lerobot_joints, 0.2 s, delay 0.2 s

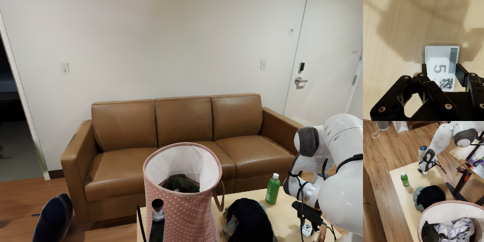R joints -43 79 -10 -89 37 164 11, 470 317 16, -1 0 -100, 1 100 0, 52. Camera -488 -64 953, 43 82 -37, 89 -46 0
{"j1.pos": -42.5, "j2.pos": 78.6, "j3.pos": -9.6, "j4.pos": -89.2, "j5.pos": 37.0, "j6.pos": 163.9, "j7.pos": 10.9, "grip.pos": 59}

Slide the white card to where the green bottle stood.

{"j1.pos": -42.5, "j2.pos": 80.2, "j3.pos": -9.7, "j4.pos": -87.1, "j5.pos": 37.0, "j6.pos": 163.9, "j7.pos": 11.2, "grip.pos": 77}
